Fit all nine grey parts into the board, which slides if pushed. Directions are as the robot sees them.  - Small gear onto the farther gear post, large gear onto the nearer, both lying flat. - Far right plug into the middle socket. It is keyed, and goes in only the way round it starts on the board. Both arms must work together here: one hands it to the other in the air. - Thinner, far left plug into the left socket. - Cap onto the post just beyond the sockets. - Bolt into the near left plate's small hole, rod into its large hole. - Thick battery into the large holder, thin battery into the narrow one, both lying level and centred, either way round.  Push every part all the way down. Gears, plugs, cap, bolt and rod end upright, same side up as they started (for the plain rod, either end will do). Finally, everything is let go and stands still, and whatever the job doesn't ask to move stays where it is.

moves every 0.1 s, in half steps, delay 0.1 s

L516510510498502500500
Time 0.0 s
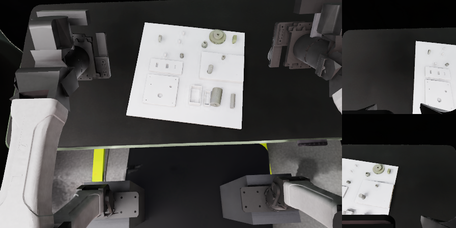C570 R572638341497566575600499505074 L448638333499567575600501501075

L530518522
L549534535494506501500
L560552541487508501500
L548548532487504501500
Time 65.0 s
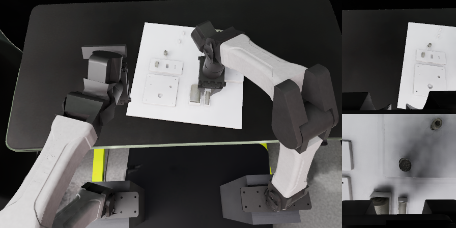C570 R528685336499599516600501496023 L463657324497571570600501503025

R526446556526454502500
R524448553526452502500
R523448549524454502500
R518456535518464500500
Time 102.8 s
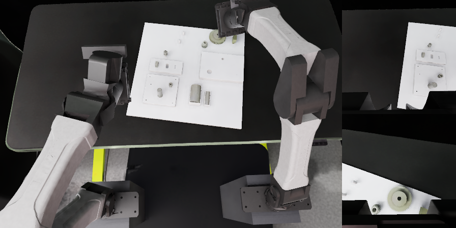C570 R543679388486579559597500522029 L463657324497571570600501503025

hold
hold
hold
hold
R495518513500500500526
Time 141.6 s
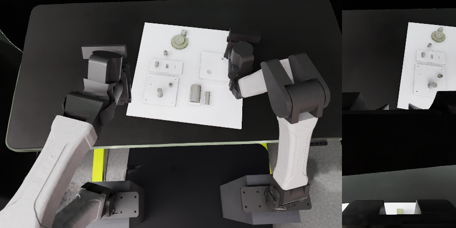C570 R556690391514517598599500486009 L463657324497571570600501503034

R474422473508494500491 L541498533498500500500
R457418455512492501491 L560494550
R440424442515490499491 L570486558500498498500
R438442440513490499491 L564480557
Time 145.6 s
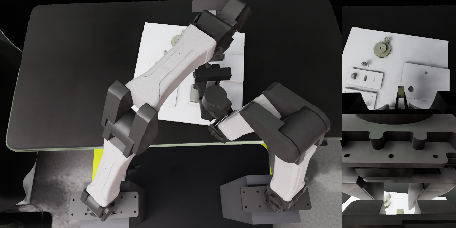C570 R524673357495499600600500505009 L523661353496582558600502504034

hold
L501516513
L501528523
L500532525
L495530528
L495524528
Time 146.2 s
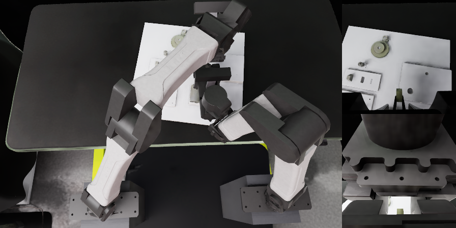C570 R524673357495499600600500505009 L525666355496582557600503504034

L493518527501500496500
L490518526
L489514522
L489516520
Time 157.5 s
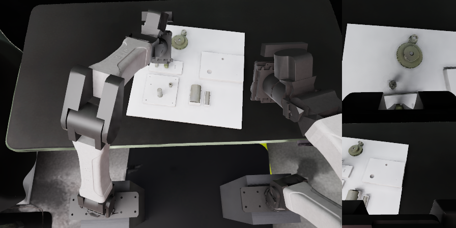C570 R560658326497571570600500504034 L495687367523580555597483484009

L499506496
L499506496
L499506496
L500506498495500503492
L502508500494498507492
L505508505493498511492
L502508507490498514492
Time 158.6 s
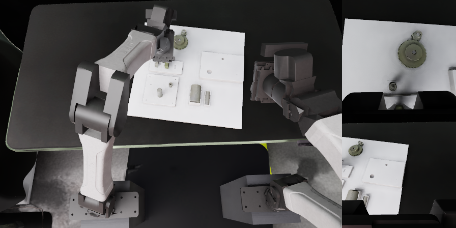C570 R560658326497571570600500504034 L496689367517586548598489486009

L501504506496498517492
L501502506496500516492
L499502506497500514492
L501502506499500512492
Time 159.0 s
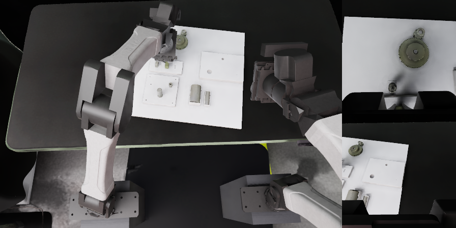C570 R560658326497571570600500504034 L496689368511589544599494487009

L499498506502500511492
L499496506502500509492
L499496506502500507492
L499496506502500507492
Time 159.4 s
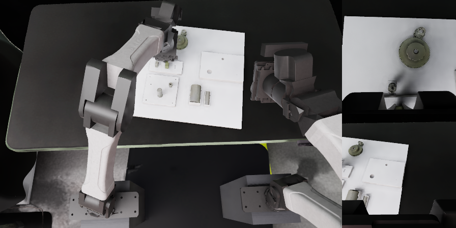C570 R560658326497571570600500504034 L496689368510589544599495487009

L499496506502500507492
L499496506502500507492
L499496506502500507492
L499496506
L499496506
L499496506
L499496506501500502521
L499496506502498499521
L499496504502498499519
L501488513507500498500
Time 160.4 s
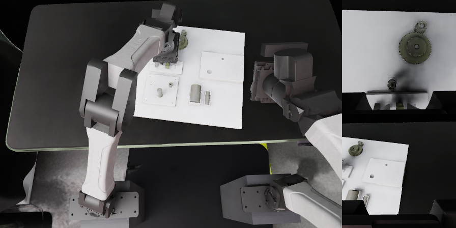C570 R560658326497571570600500504034 L496690366509591541599496487031

L502470509507500498500
L501454506507500498500
L493420494509498496500
L485386486514498495500
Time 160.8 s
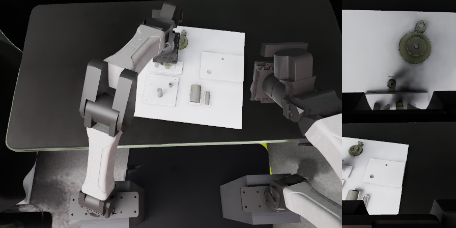C570 R560658326497571570600500504034 L495690364508592539599497487030

L478374480520496495500
L474366488531496491500
L468374480535494492500
L464388477535492492500
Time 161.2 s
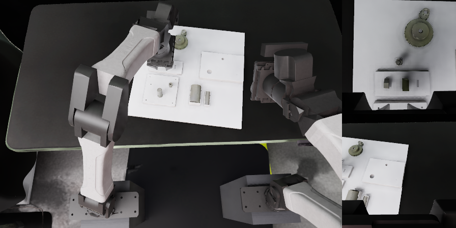C570 R560658326497571570600500504034 L490681355506592539599499489030

L459404467534492494500
L456412462536490494500
L468422480532492495500
L468422480532492495500
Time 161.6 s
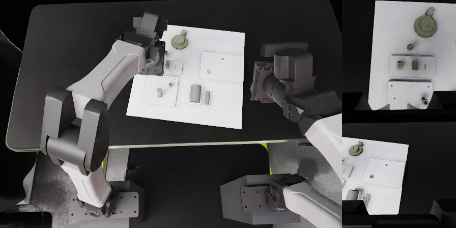C570 R560658326497571570600500504034 L482676346503589546600501492030

L465422475536490494500
L456420462536490494500
L455410464538490495500
L455410466538490495500
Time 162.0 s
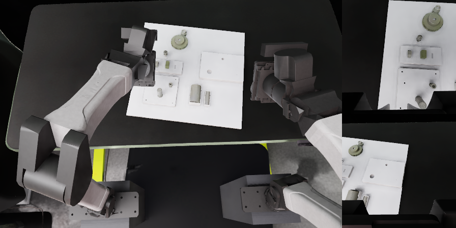C570 R560658326497571570600500504034 L475672337501584554600502496030

L460416468534490494500
L465422475532492495500
L472428481528494494500
L475434484526496496500
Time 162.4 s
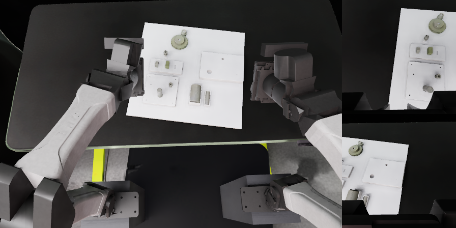C570 R560658326497571570600500504034 L469665330498579561600502500030

L479440487524496495500
L485446492520498495500
L489452495519498496500
L490456498517500496500
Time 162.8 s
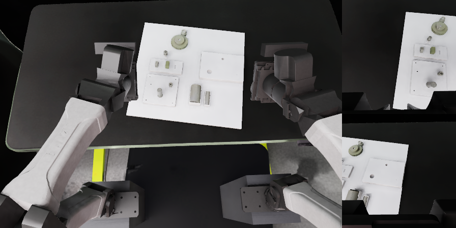C570 R560658326497571570600500504034 L466663326497577563600503502030

L491456496517500496500
L491454496520500495500
L491454496520500495500
L491456496518500494500
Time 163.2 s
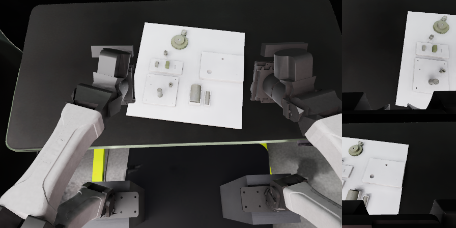C570 R560658326497571570600500504034 L464662324496577564600503502030

L496458501518500494500
L499460504518500494500
L502460507516500494500
L502460509516500494500
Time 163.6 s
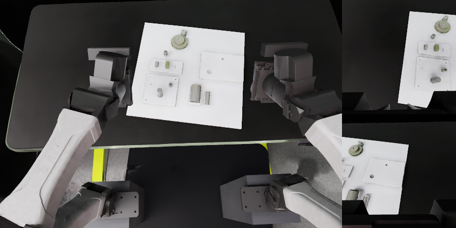C570 R560658326497571570600500504034 L463662323496576564600504502030

L504458509518500494500
L503458511518500492500
L503464511516500494500
L504476509510500494500
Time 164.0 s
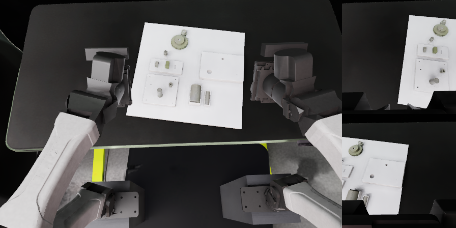C570 R560658326497571570600500504034 L463659323496573568600502503030

L505488505
L505490505
L505490505
L505490505
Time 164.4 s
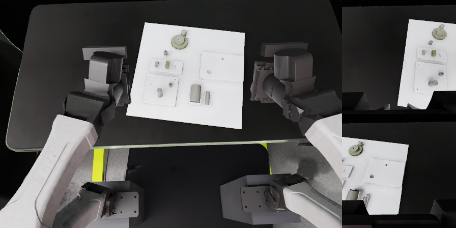C570 R560658326497571570600500504034 L463658323497573569600501503030

L503492505
L501492504
L501492504
L501492502
L501494502
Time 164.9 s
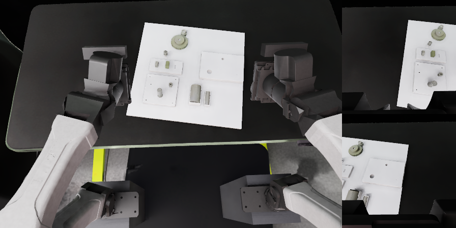C570 R560658326497571570600500504034 L463658324498572569600501503030

hold
hold
hold
R480508505494500501466
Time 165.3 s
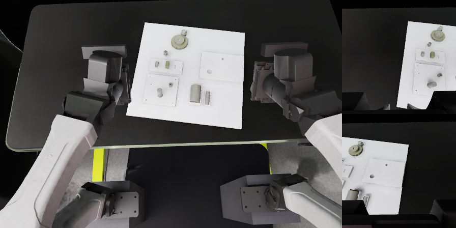C570 R560658326497571570600500504034 L463657324498572570600501503030

R462516511489502502466
R440524518481504502481
R429526522475508502500
R448514518483510502500
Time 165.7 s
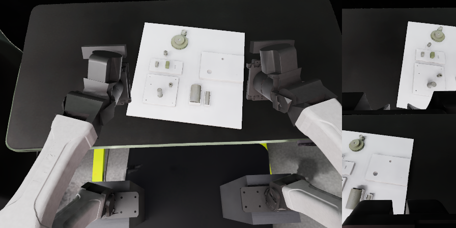C570 R552663329497579562600501505000 L463657324498572570600501503030

R448514520479512503500
R440518518471514501500
R448514520479510503500
R444520519476512505500
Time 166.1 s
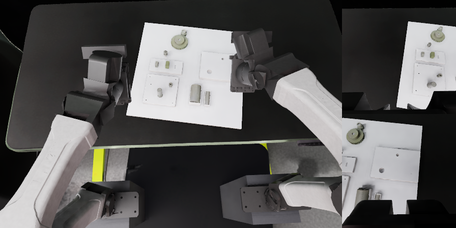C570 R544668332499587549600501499000 L463657324498572570600500503030

R439518516468512505500
R418524525464512506500
R410532523461512507500
R413532520463512508500
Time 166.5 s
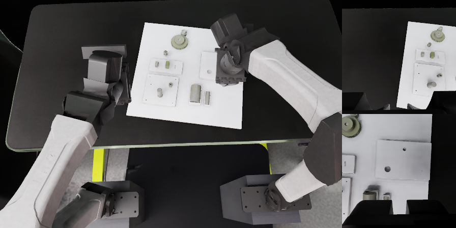C570 R535672336504595530600498493000 L463657324498572570600500503030

R422528518469510509500
R438520512480508507500
R447518506484506506500
R454516503486504505500
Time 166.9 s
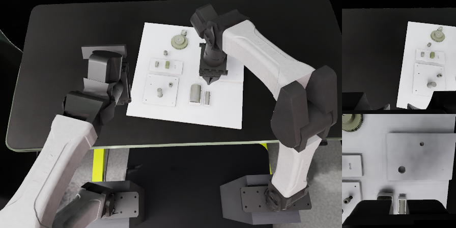C570 R526676339503599516599499488000 L463657324498572570600500503030

R456518502489502503500
R463518499491502504500
R470514495491500502500
R477514494493500502500
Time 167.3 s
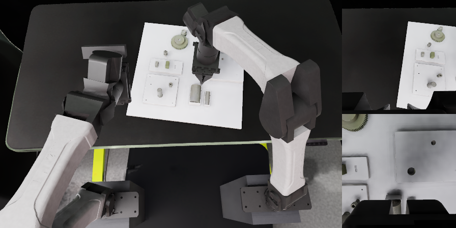C570 R522679341502599512599500486000 L463657324498572570600500503030

R481518493
R483520492
R483524494
R486524490494498499500
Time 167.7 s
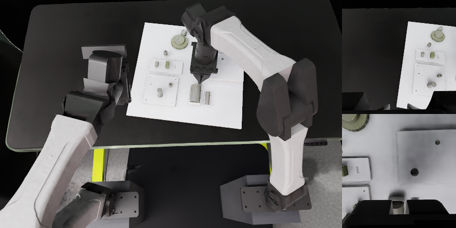C570 R521680342501599512599501485000 L463657324498572570600500503030

R489522485492498498500
R491518486492498498500
R491512487
R491510487
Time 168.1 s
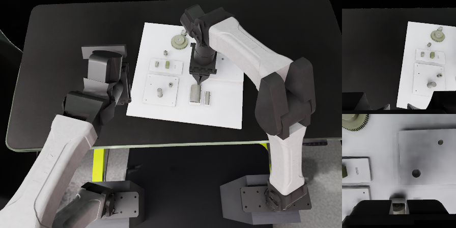C570 R521681342501599511599501485000 L463657324498572570600500503030

R491510487
R492508490
R495504495
hold
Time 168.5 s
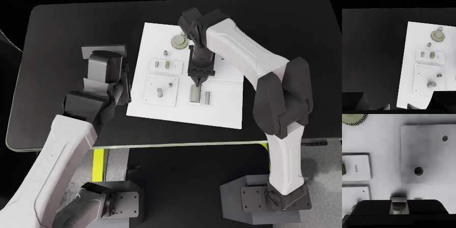C570 R519683340501600509599500486000 L463657324498572570600500503030

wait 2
R498502501
R496510501
R496514501501498502500
R496518501
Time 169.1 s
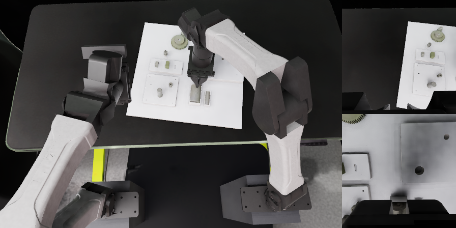C570 R519683340501600509599500486000 L463657324498572570600500503030

R499520498
R504522491
R504522491
R504524491
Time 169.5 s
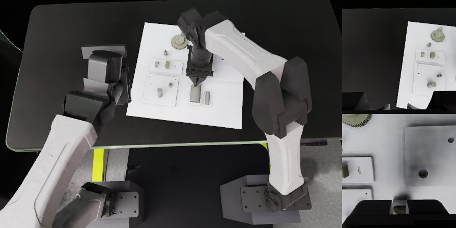C570 R518684341500599511599502486000 L463657324498572570600500503030

R506526491
R507526489
R507526489
R506526491
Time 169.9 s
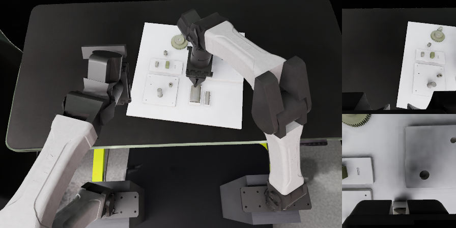C570 R518686341500599511599502486000 L463657324498572570600500503030

R506526491
R506530491
R506532491
R508536492
R509534490
R509536490495498497500
R509536490495498497500
R509536490495498497500
R500500500500500500500
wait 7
R500484508504502501540
R501464515508502502540
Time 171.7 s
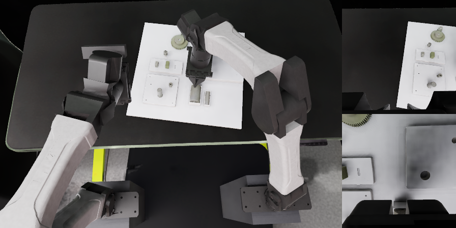C570 R518686342499599511599502486008 L463657324498572570600500503030

R521436505514500501532
R543414494518498500510
R566410481529496499500
R586412478540494497500
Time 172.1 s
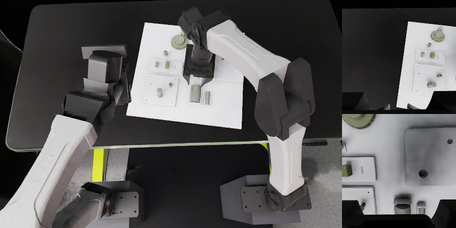C570 R519679340497599516599505488040 L463657324498572570600500503030

R578438484534494496500
R583466479533494492500
R588486476537492491500
R601478465540490487500
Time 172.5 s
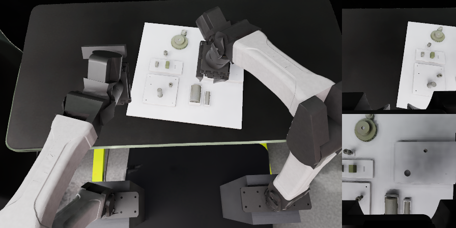C570 R529674338495593536599509492040 L463657324498572570600500503030

R607458466545490486500
R579458480534494488500
R577458478532494487500
R577466478531494489500
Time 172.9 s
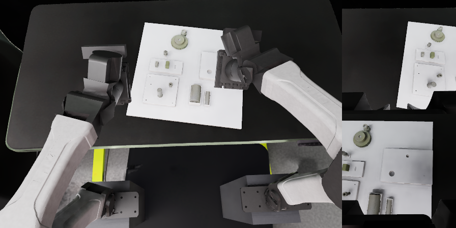C570 R539668335494584554600508498040 L463657324498572570600500503030

R573474472525494490500
R567470477523496489500
R558476481519496490500
R559482477516496492500
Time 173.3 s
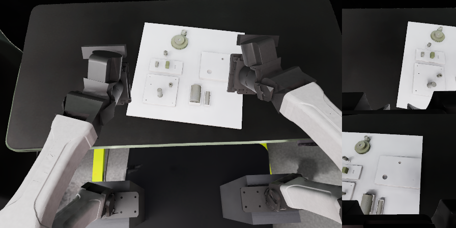C570 R548664331494577563600506501040 L463657324498572570600500503030

R552482482516498492500
R537488484512496495500
R530492485508498494500
R530498485505498495500
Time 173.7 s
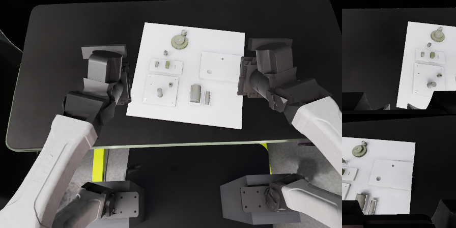C570 R553662330496573568600504503040 L463657324498572570600500503030

R531498483507498498500
R531496483507498498500
R529496482507498498500
R527496484507498498500
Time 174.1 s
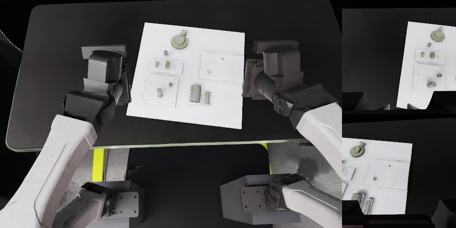C570 R556661329496571570600503503040 L463657324498572570600500503030

R522498487505498497500
R517500488
R513500489
R513500491
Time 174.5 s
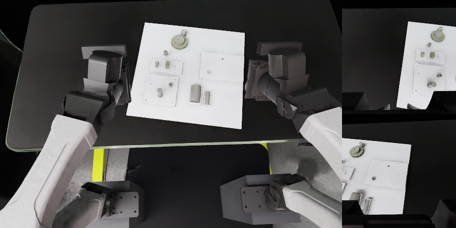C570 R557661329495571570600503504040 L463657324498572570600500503030

R513500491
R513500491
R510500492
R505500495
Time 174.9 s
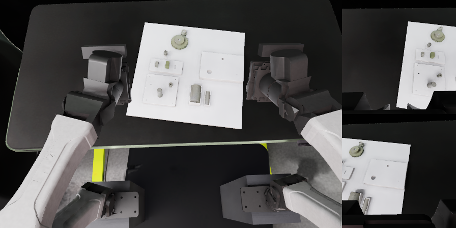C570 R558661328495570571600502504040 L463657324498572570600500503030

R503502497
hold
hold
hold
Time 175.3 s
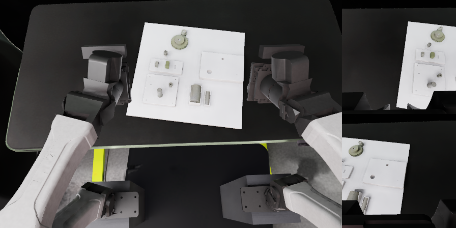C570 R559661327496570571600502504040 L463657324498572570600500503030

hold
hold
hold
hold
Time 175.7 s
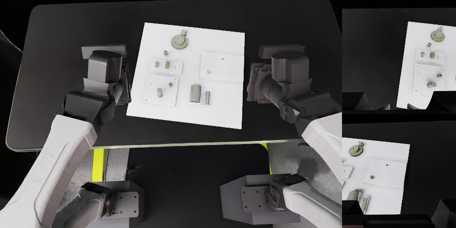C570 R559661327496570571600502504040 L463657324498572570600500503030

hold
hold
hold
hold
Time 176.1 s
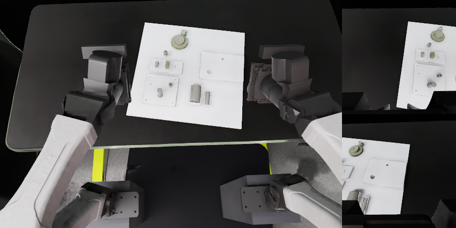C570 R559661327496570571600502504040 L463657324498572570600500503030

hold
hold
hold
